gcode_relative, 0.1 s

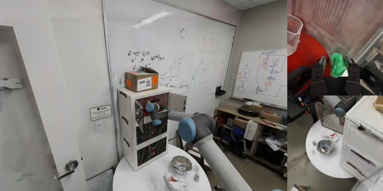R 902 -105 611, 42 -83 -36, -74 -55 39, 41. Camera 33 616 1107, 83 -47 -31, -50 -87 -1

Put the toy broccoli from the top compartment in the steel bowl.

G91 G1 X1.2 Y-2.0 Z-1.0
